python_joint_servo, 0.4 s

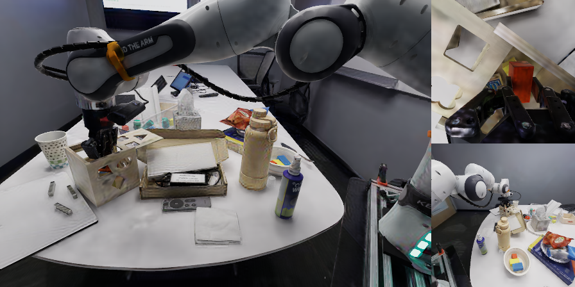R joints 21 65 0 -47 1 116 -9, 756 292 101, 4 4 -100, -49 87 2, 30. Camera 195 554 443, 50 -74 -45, -82 -57 5
arm.servo_j([0.359, 1.128, 0.005, -0.825, 0.010, 2.025, -0.163])
arm.gripper.move(0.030)

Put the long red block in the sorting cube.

arm.servo_j([0.369, 1.118, -0.007, -0.863, -0.001, 2.078, -0.145])
arm.gripper.move(0.000)
